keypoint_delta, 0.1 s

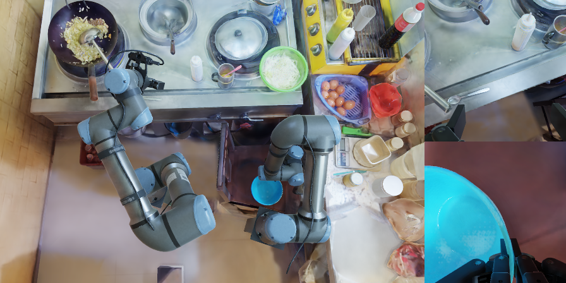R 358 1822 260, -21 93 -30, 55 36 75, 6. L -246 1134 548, 14 89 44, 95 0 -30, 88. Camera 2303, 0 97 26, 100 0 0

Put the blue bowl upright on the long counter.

R501475503503503504497499496
